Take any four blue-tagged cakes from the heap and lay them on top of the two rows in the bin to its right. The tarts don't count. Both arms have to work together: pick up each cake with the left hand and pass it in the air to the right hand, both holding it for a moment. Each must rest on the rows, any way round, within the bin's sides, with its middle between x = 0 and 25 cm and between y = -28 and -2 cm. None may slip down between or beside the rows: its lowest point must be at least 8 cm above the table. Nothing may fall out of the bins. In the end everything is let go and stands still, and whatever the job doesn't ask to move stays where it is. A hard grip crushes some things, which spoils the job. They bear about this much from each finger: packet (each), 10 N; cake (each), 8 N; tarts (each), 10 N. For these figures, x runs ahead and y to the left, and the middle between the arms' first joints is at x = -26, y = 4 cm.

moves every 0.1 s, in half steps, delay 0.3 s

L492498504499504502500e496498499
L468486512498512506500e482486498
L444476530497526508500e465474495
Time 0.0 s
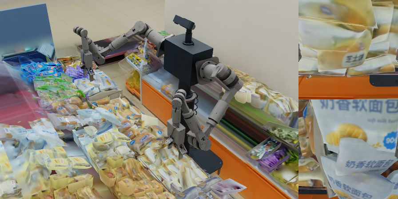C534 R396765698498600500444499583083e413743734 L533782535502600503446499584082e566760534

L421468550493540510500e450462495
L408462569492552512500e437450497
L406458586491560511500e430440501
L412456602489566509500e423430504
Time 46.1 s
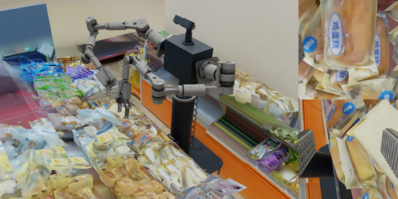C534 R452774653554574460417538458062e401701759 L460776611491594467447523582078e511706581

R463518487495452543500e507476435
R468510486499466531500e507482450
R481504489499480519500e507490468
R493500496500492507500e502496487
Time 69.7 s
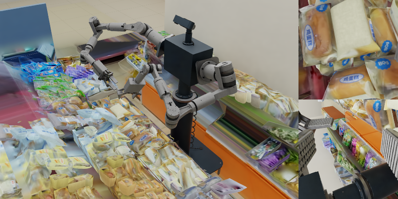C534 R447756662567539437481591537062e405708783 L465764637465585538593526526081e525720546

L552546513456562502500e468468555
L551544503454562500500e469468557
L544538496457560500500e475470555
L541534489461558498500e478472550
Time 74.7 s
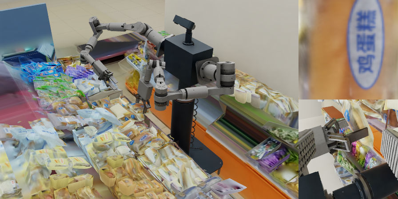C534 R447756662567539437481591537062e405708783 L484780638479598506554516418078e514704565

hold
hold
hold
L499500502501498498500e501502498
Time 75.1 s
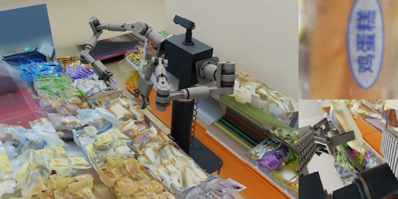C534 R447756662567539437481591537062e405708783 L483777638477597508553520418078e516702560

L497500505507490497500e502508497
L494498513513480499500e504516491
L491496518518472498500e506524487
L487496520525466495500e508532484
L483494522531458494500e511538481
L480492523532452492500e512542482
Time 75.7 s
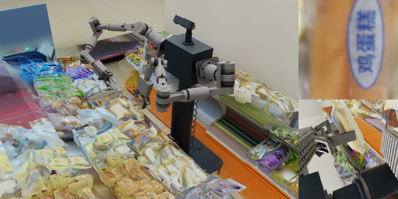C534 R447756662567539437481591537062e405708783 L482777641477596513564525427078e516705559

L478492522533448491500e514544483
L475490519537446488500e518548481
L473488515538444487500e522550478
L470488509539444485500e522548481
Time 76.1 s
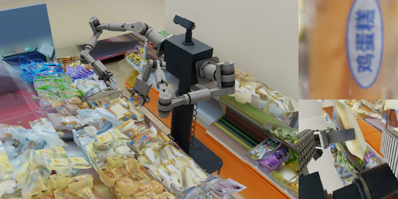C534 R447756662567539437481591537062e405708783 L478775646475593526586534461077e519713555

L471488504537446484500e523548480
L469488499536448483500e523546484
L471488497534452482500e522542486
L474490492530456484500e522538486
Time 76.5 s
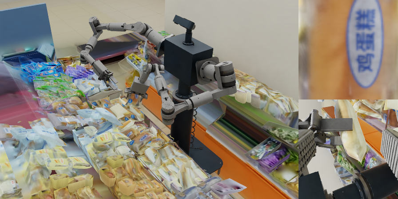C534 R447756662567539437481591537062e405708783 L472772648470587540595529510077e523722551

L475492491526462486500e521532487
L479496491522470488500e518526491
L486496493516478491500e514520493
L492498494509486494500e508512496
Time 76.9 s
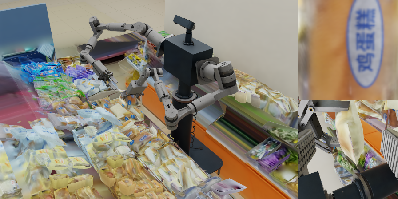C534 R447756662567539437481591537062e405708783 L466770648465580548588511545077e527730549

L497500498504494498500e504506498
hold
hold
hold
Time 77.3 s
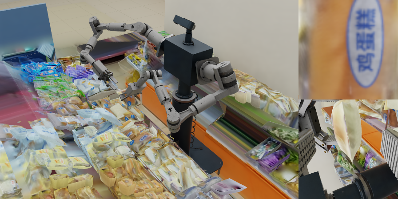C534 R447756662567539437481591537062e405709782 L464769646463578550583504556077e529733548

hold
R520516477499496502500e497522479
R567546429494490506500e491560431
R612560394489486509500e492584393
R605542411490486508500e499566405
R554512459494492501500e501530452
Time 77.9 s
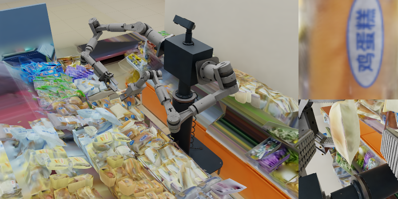C534 R452762655568540438477591535062e405713777 L464769646463578550583504556077e529733548

R513500492
hold
hold
hold
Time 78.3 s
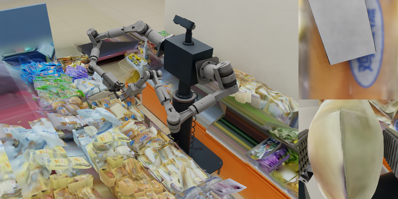C534 R466767644571539441473592529062e404723764 L464770646463578550583504556077e529733548

R500500500500500500478
R500500500500500500478
R500500500500500500484
hold
hold
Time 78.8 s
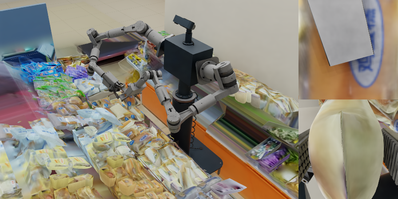C534 R466767644571539441473592529039e404723764 L464770646463578550583504556077e529733548

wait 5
L500500500500500500504
hold
hold
hold
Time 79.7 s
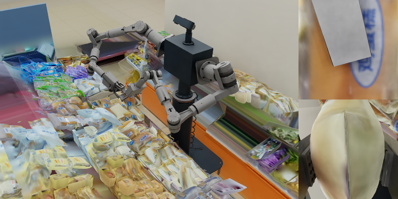C534 R466767644571539441473592529040e404723764 L464770646463578550583504556078e529733548

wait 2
L502492497
L506484494
L506480494
L504480493
